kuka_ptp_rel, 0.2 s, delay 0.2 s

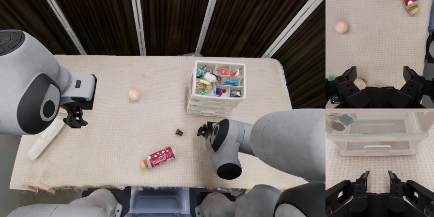R joints 56 -1 -52 -165 -165 156 127, 351 -232 54, 62 -6 -78, -9 -100 0, 33. L joints 1 -41 -1 -154 -1 113 45, 332 246 309, 1 0 -100, -100 -1 -1, 85. Camera 131 -19 860, 36 1 -93, 2 -100 -1

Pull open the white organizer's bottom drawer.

R: PTP_REL {A1 10.16, A2 -2.95, A3 -12.24, A4 -0.30, A5 1.86, A6 -0.90, A7 -5.22}
R: GRIP(33.6)
